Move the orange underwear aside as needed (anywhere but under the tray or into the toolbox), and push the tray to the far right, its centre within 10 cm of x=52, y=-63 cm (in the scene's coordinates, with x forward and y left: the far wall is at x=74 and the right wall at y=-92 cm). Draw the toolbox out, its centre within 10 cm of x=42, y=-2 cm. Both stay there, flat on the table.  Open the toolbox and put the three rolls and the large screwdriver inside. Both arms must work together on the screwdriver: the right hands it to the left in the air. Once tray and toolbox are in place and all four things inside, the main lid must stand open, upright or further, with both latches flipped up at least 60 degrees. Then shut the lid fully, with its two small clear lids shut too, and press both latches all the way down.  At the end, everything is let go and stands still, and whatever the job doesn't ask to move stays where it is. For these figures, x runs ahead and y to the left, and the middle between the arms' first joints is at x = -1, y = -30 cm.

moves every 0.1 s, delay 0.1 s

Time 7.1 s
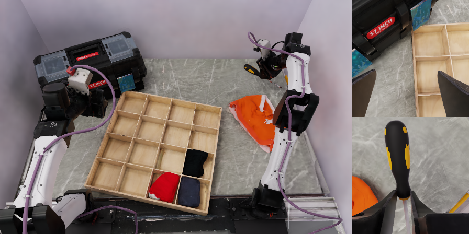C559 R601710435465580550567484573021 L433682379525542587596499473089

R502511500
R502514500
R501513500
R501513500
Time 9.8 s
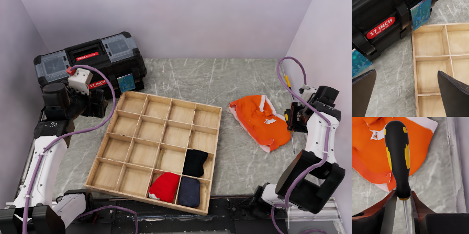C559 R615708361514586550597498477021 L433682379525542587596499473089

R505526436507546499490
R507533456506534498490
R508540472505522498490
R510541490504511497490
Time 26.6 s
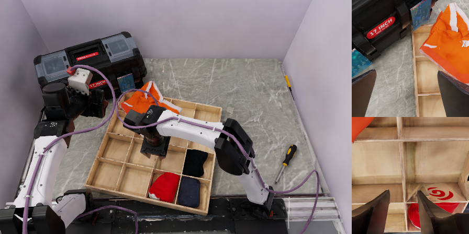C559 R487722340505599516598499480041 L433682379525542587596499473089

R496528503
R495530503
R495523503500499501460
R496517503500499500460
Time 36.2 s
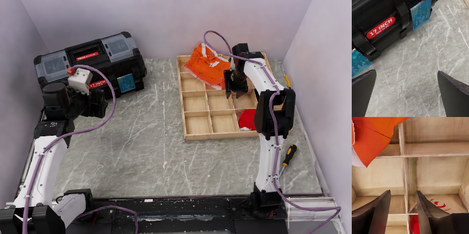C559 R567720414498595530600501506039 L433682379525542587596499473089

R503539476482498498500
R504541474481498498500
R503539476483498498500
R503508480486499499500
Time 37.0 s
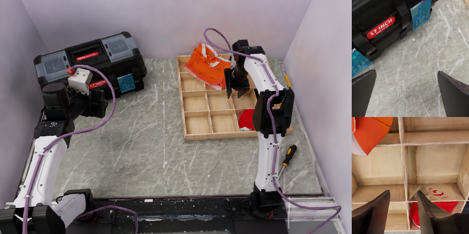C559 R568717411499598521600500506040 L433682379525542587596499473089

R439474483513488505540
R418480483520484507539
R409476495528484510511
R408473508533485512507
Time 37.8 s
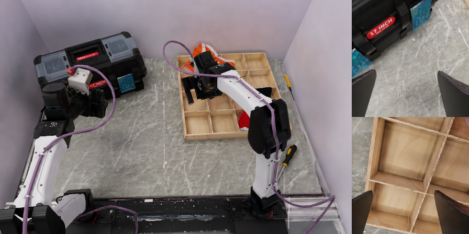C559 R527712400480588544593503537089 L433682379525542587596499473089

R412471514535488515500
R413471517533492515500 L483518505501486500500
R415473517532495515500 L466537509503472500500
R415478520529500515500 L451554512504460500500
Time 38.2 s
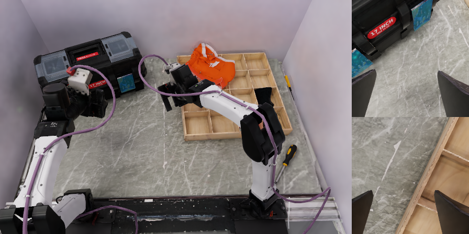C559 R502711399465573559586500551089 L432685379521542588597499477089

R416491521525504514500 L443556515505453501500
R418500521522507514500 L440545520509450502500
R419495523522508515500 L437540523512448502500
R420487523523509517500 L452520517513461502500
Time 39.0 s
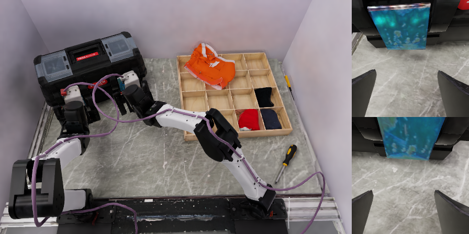C559 R458718404458543580587495548089 L408712384463540584592503539089

R493474510507504509500 L498493501505496500500
R493476509506503509500 L499496500503498500500
R493477508505503508500 L500498499
R493480507505502507500
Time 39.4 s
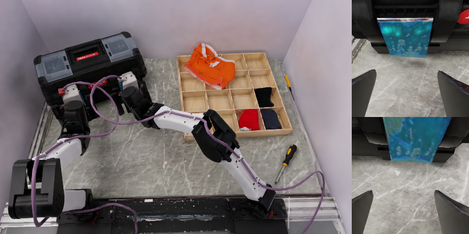C559 R456716405459540582589496546089 L407710385460536584590501543089

R495485504503501505500
R497494501502500503500
L501502499
R500502499 L501502499
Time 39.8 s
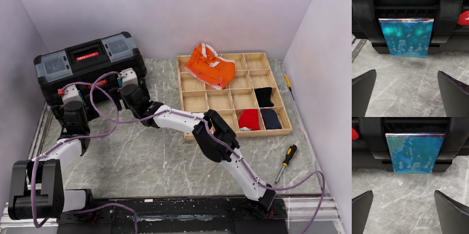C559 R455711407458534584589499545089 L407709385460535584590500543089

R501503498 L501502499
R501504498
R501504498
R501504498
R501504498
R501505498
R501504498
R501504498
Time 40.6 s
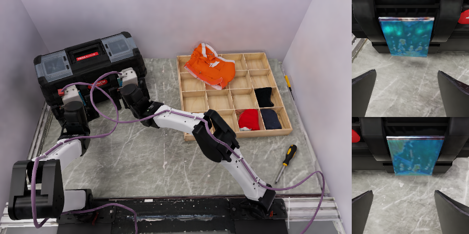C559 R454711407458533584589500545089 L407710385460535584590500543089

R501503498
R501502498
hold
hold
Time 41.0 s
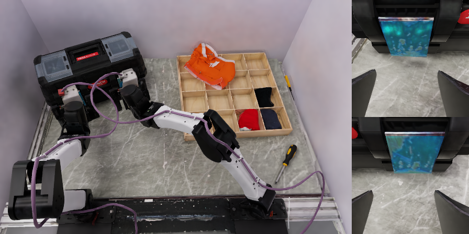C559 R455712406458534584589499545089 L407710385460535584590500543089

R499498500
R499497500
R499497500
R499497500
R499497500
R499497500
R499497500
R499496500
R499503508 L497509506
R499508516500501501500 L494517512
R498514522 L492525517
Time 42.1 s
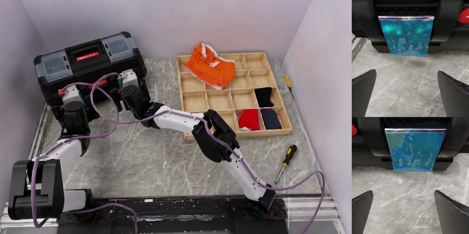C559 R455713406458535584589499545089 L407711385460536584590501543089

R499522528499502500500 L490527520
R500532528498502499500 L488519522
R499535526497502498500 L486510524505500501500
R497532522498501497500 L486502526506500501500
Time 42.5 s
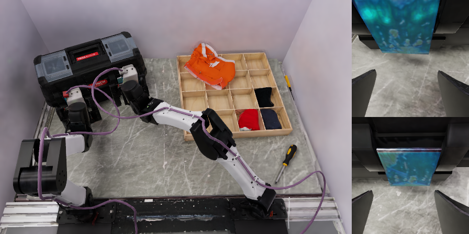C559 R454714413458533585590501544089 L407722388461541582591502542089

R494526520 L486497528506500501500
R496520514 L489489526507500502500
R500518509 L491486522507500502500
R504517505498500497494 L493486516506500502494
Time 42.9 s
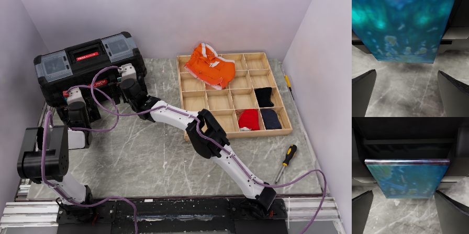C559 R451717418458533585590502544089 L405725392461541583591501542089

R504516505499501498494 L493488513505499501494
R504515505499501498487 L492489512504499501487
R504514506499501498487 L492490512504499501487
R503514505499501498487 L493491510504499501487
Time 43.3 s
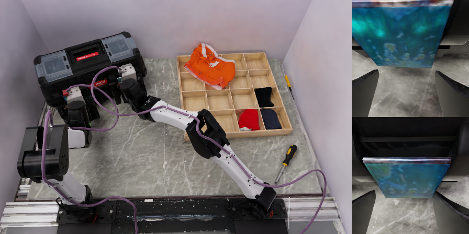C559 R452718418459534584590501544078 L404724394461539583591501542079

R501512502499500499487 L496495506502500501487
R500507500499500499487 L499499502501500501487
R499500499500499500487 L500499501500500500487
R498499499500499500487 L500500501500500500487
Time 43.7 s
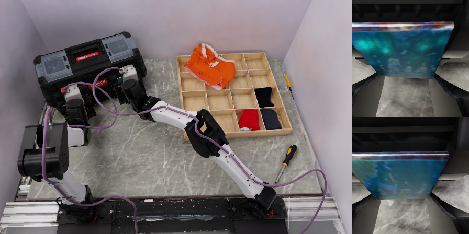C559 R453722420460535585590500543066 L403722395460537584590500543064

R498499498500499500494 L500500501500500500494
R498499499500499500494 L500500501500500500494
R502498492500501500494 L502498496500501500494
R505496485500502500504 L504497492500503500504
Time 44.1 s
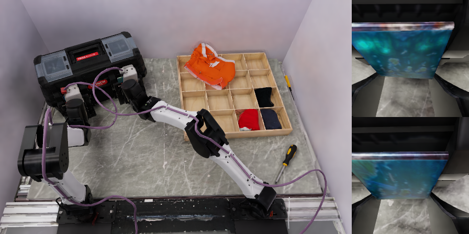C559 R453722420460535585590500543066 L403722395460537584590500543064

R510497474500504500500 L508497485500505500500
R517497467499506499500 L511497478500506500500
R521498458498508499500 L515498469500509500500
R524499454498510498500 L517498465500510501500
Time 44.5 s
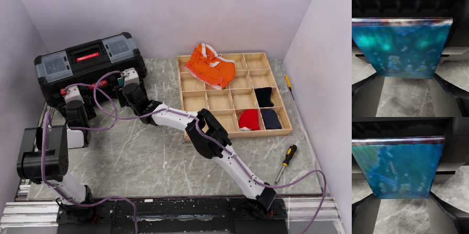C559 R454721415461533586591501541066 L404722393462537585591500541064

R526500452499511498500 L518499465500511501500
R527501452499512498500 L519500466500511501500
R527502452499512498500 L519500467500512502500
R528502452499512497500 L520501467500512502500
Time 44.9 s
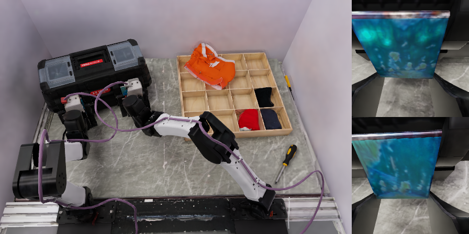C559 R459721402467533588594502535066 L408722384468537588594499534064

R529503451499512497500 L521502467500512502500
R530504451499512497500 L522503467500512502500
R530505453499512497500 L520504469498512501500
R529506455498512497500 L520505472496512501500
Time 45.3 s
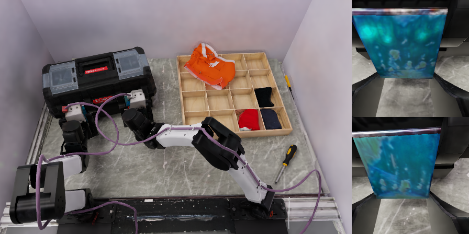C559 R464720389473533591596502528066 L411721375475536590596499528064

R528507461498511497500 L519507476491511500500
R526508465498510497500 L517509479488510499500
R523509473498508496500 L514509485490509499500
R520509481498507496500 L512509490491507500500
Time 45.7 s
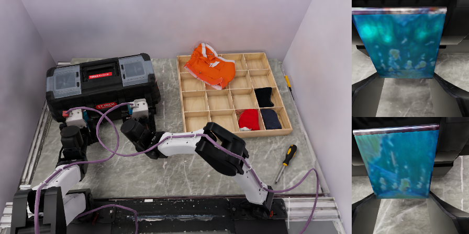C559 R468720381479533592598503521066 L414721369480540589597499522064

R518509486498505496500 L510509493493506500500
R517510487498505496500 L510509494495506500500
R517510487498504496500 L510509494495506500500
R517510487498504496500 L510509494496506500500
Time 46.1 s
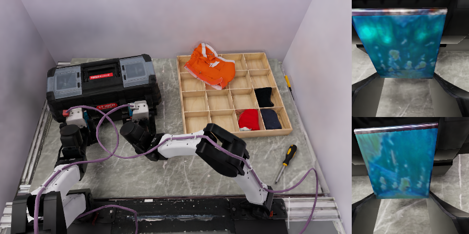C559 R468720379480532593598503520066 L415721368481542589598499522064

R516510489497504496500 L509509494496506500500
R513509494497503496500 L507508494496504500500
R511509497498502496500 L505508495497503500500
R510509498498502495500 L505507496497503500500
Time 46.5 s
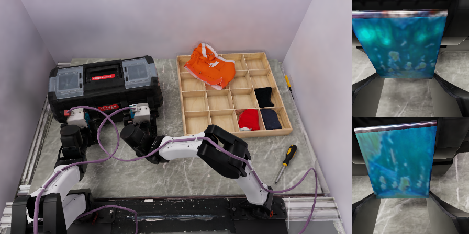C559 R469720377482532593598504517066 L416721368483543589598499519064

R510509498498501496500 L504507496497503500500
R509509499498501496500 L504507496497502500500
R508509499498501496500 L503507496497502500500
R507508500499500495500 L503507497
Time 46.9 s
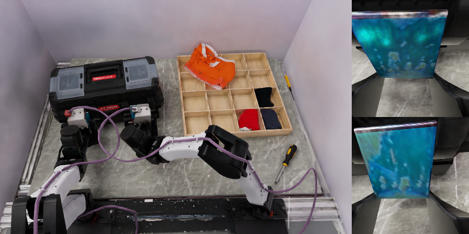C559 R470720376483533593598504517066 L416721368484544589598500518064

R506508499499500496500 L502507497
R505508499499500496500 L502507497
R505508499499500496500 L502506497
R504508500499500496500 L501506497
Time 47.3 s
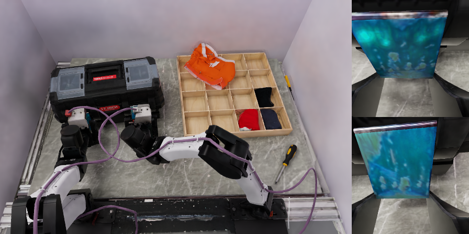C559 R470720376483533593599504517066 L417721368484544589598500517064

R504507500499500496500 L501506497
R504507500499500496500 L501506497
R504507500499500496500 L501505497
R504507500499500496500 L501504497
R504507500499500496500 L501504497
R504507500499500496500 L501504497
R504507500499500496500 L501505497
R504507500499500496500 L501505497
R504507500499500496500 L501505497
R503507500499500496500 L501504497
R503507500499500496500 L501504498
R504507500499500496500 L501504498
R504507500499500496500 L501504498
R504507500499500496500 L501502498
R504507500499500496500 L500502498
R503507500499500496500 L501503498
R503507500499500496500 L501504498
R503507500499500496500 L501504498
R503507500499500496500 L500503498
R503507500499500496500 L500502498
R504507500499500496500 L500502498
R505507495499500496500 L501503494
R506506489499501496500 L502503490499501500500
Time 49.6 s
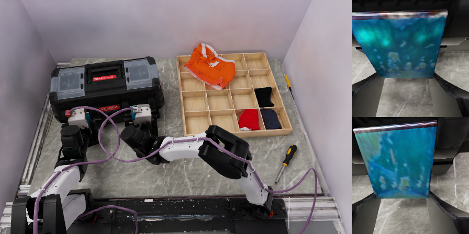C559 R470720376483533593599504516066 L417721368485543589599500517064

R507506484499501496500 L503504486
R508505482499502496500 L504503484498502500500
R509502483500503496500 L503502485
R508500483500503496500 L502501486498502500500
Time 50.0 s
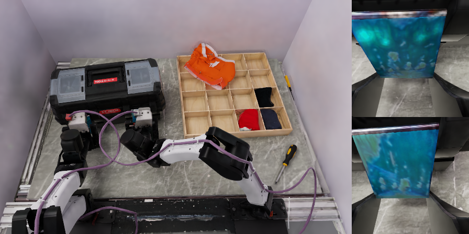C559 R471721372484534593599504515066 L418722364486544589599500515064

R507499488501502496500 L501500491
R506498494501501496500 L499498496
R505496498501501496500 L498496501
R504495499501500496500 L498494503
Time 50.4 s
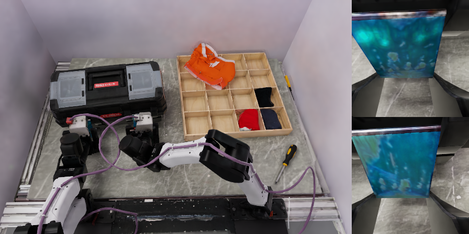C559 R472723369486535593599504514066 L419723360488546588599500514065

R503495499501500497500 L498493503
R503494500502500497500 L497493504503499500500
R503494500502500497500 L497493504503499500500
R502494501502500497500 L497493504503499500500
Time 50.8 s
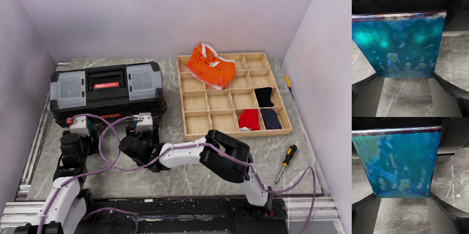C559 R472723368486536592599504514066 L419723360488546588599500513065

R502494501502500497500 L497494503
R502495501502499497500 L497494503502498500500
R501495501 L497494503502498500500
R501495501 L497495503502498500500
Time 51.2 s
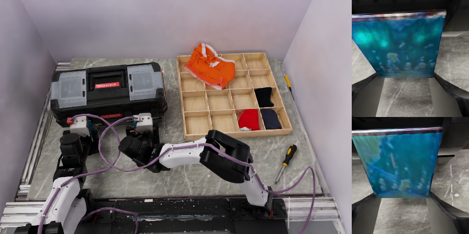C559 R473723368487535593599503513066 L419723360489546588599500512065

R500496501 L496495502502497500500
R499496501 L496496502501497499500
R498497501 L495497501501496499500
R498497501 L495498501501496499500
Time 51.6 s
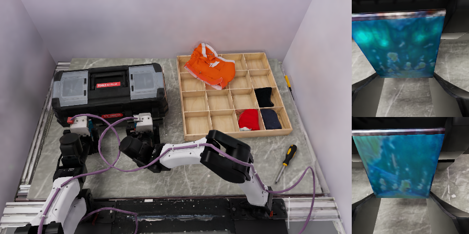C559 R474722368487534593599501513066 L420722361491545589599501510065

R497498500 L496499500500496499500
R496499500 L495499500500496499500
R496499500 L495500499500496499500
R495500499499500503500 L494501499500495499500
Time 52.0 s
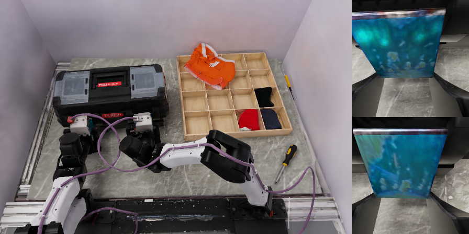C559 R474721368488534593599498513066 L420722361492544589600501509065

R495500499499500504500 L495501498499495499500
R495501499498500504500 L495502498499495499500
R495501500498500504500 L495502498499495499500
R495501499498500504500 L494502498499495499500
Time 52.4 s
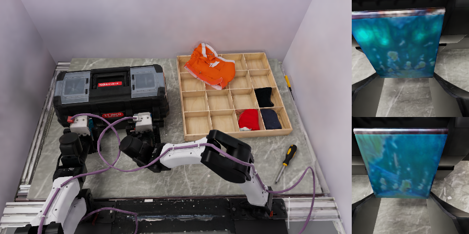C559 R474721368488534593599497513066 L420721361492544590600501509065

R496493489501503505500 L495502498499495499500
R498485479504506506500 L495502499499496499500
R499477473505508506500 L496501499500496499500
R500469468507509506500 L495501499500496499500
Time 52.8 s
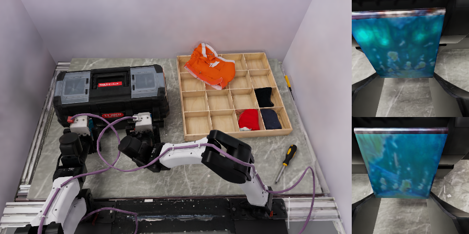C559 R475721367489535593599497512066 L420722361492544589600501509065

R499460470509509506500 L496501499500496499500
R498454475509509506500 L497500500500497499500
R498449481510509505500 L497500500
R497443486510509504500 L497500500
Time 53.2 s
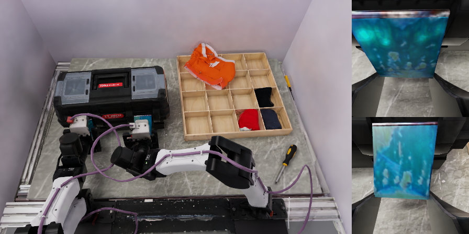C559 R475715358495532594600495507066 L420722361491544589599500510064

R498451492510507506500 L502493492501496499500
R498461497510506507500 L507485484501495498500
R499472501509505508500 L508478477504494499500
R497473502509505509500 L508475474505495500500
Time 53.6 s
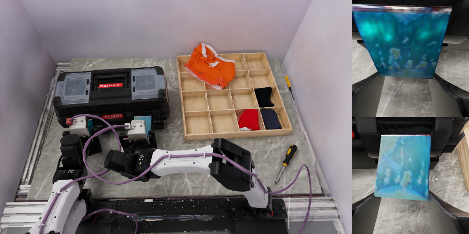C559 R475708355498531595600492505066 L421721358487545589599498515064

R497473503509505509500 L508469479508498501500
R497473505509505509500 L508463483511499502500
R497474507508505509500 L508457487512500503500
R497474508508505509500 L509451491514500504500
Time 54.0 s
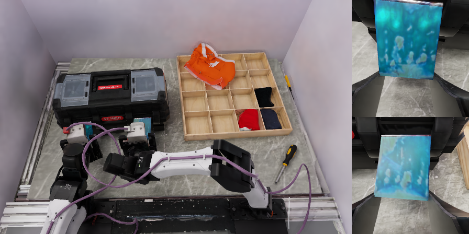C559 R474708353498531595599491505066 L421715350480539590597498523064

R497476508508505508500 L508458497512502503500
R498478509507504508500 L507466502510504502500
R498481508506504508500 L506473505509505500500
R498485508504503508500 L508474506508506500500
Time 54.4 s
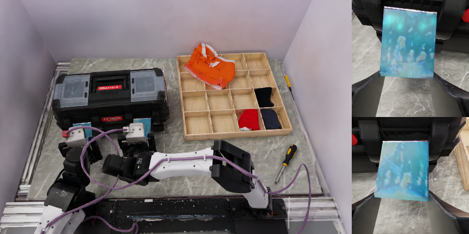C559 R474705352498527596600491504066 L422710347475535590596500526064

R498489508503503508500 L509474506508507500500
R499493507502503507500 L509474506508507500500
R499496507501502506500 L508475506508506500500
R499499506500502506500 L508475507508506500500
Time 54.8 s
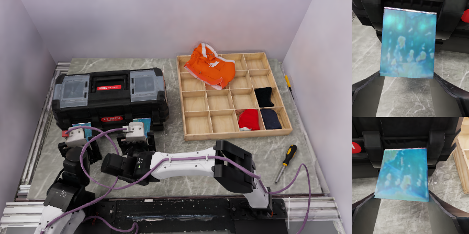C559 R474702353499524597600493503066 L422710347475535590596500526064

R499501506500502505500 L508476507508506500500
R500503506499502505500 L508476507508506500500
R500504505499502504500 L508476507508506500500
R500505505499501504500 L508476507508506500500
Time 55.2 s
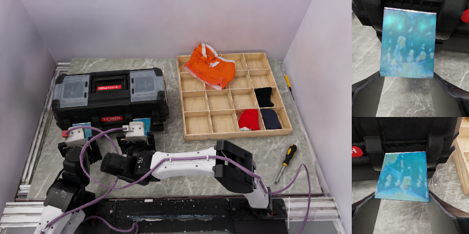C559 R474701353499523597600494503066 L422710347475535590596500526064

R500506505498501504500 L507477507508506500500
R500507505498501504500 L508477507508506500500
R500507504498501504500 L508478507508506500500
R500507504498501503500 L508478507508506500500
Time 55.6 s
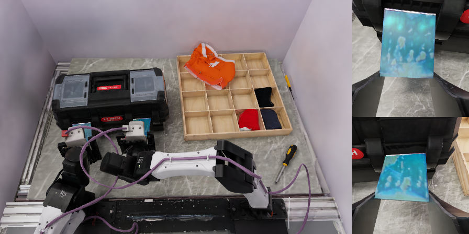C559 R473700353499522598600495502066 L422709347476535591597500526064

R500507504498501503500 L506480507508504500500
R500508503498501503500 L506484507507504499500
R500508502498500502500 L506488506506503498500
R500508501 L505491505505502498500
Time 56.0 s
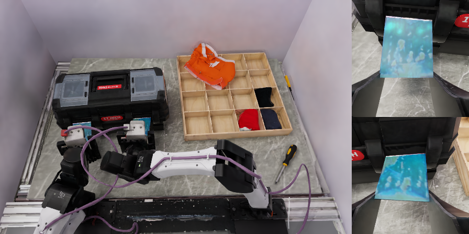C559 R473700354500522598600497501066 L422706347477531592597501524064

R500508500 L505494504504502498500
R500508499 L504496503502501497500
R499508498498499499500 L504498502501501497500
R499507497498498498500 L503500501
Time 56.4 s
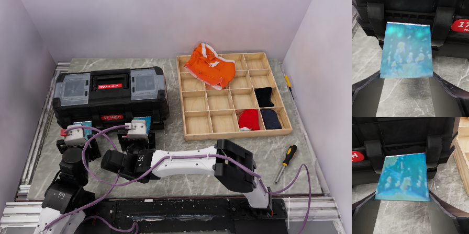C559 R474700355500522598600499500066 L422704348478528593597501523064

R499506497498498498500 L503501501
R499506497498498498500 L503501500
R499505497498498498500 L503502500
R499505497498498498500 L503502500
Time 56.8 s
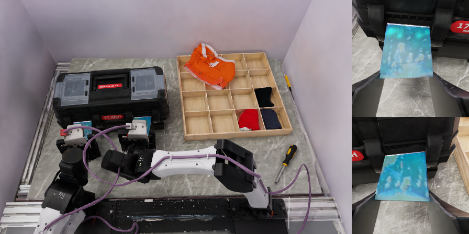C559 R474701355500522598600500500066 L423703348478528594597500523064

R499504497498498498500 L503503500
R499503497498498497500 L502503500
R499503497498499497500 L502503500
R499502497499499497500 L502503500
